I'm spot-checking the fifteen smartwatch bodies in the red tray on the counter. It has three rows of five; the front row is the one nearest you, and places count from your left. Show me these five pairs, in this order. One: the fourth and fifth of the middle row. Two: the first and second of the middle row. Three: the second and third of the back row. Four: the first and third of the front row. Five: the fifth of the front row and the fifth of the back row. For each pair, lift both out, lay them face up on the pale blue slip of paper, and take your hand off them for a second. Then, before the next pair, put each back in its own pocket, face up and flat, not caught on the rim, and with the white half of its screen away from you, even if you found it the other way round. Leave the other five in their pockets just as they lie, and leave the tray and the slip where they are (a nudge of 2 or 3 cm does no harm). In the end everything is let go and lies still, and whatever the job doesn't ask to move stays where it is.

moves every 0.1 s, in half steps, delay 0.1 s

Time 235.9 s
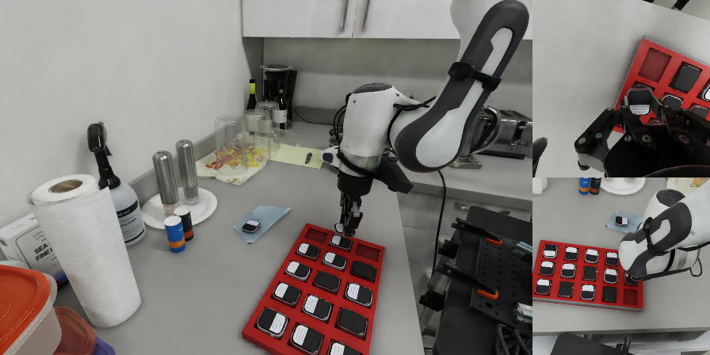C529 R554609373501600499486500401041e617453356

R555498460501538503490
R544504470501536503490
R533506477501534503490
R527508481501530503490
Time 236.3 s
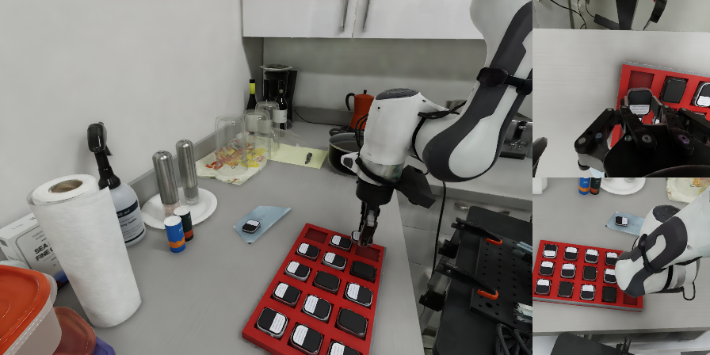C529 R563611367501600499464500407040e619450351

R520506484501524503490
R513508489501514503490
R506510494501508503490
R502514497
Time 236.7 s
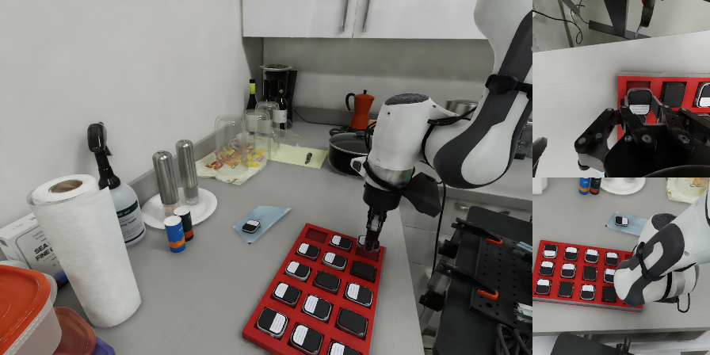C529 R565612365501600500456500410040e618450351

R499518497
R499520497
R497522496
R497518496
